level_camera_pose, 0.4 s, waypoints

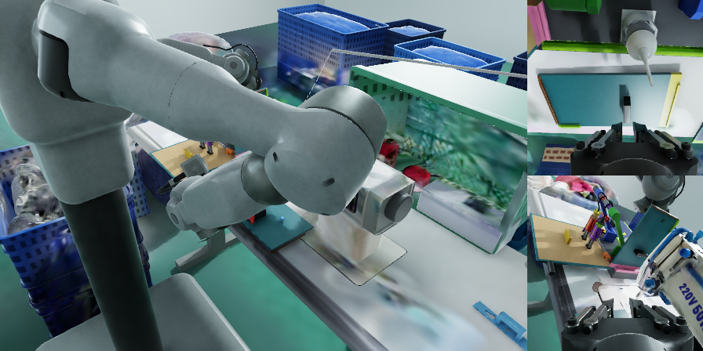R -79 567 808, 11 43 90, 84 -51 15, 23. L 31 648 1275, 42 82 39, -66 -2 75, 17. Camera 711, 0 58 82, 100 0 0
R480642452511543590584449515023 L508662569542582539434498575017

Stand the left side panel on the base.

R480642452511543590584448515024 L508663570542582539434498575023
